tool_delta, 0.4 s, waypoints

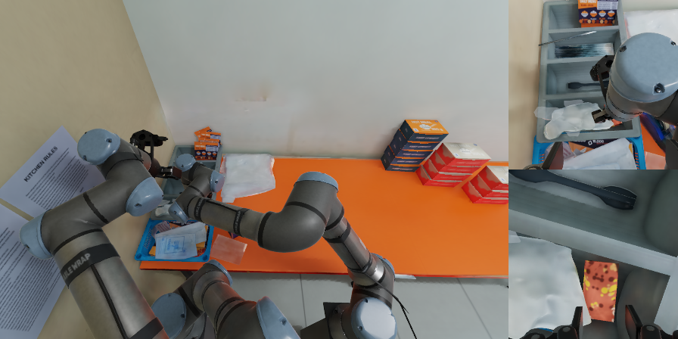R -258 889 543, 1 100 0, 96 -1 30, 42. L -305 567 460, 4 89 46, 100 -2 -4, 88. Camera 975, 0 75 66, 100 0 0

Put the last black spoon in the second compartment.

R525657482501501493501 L500500500500500500501
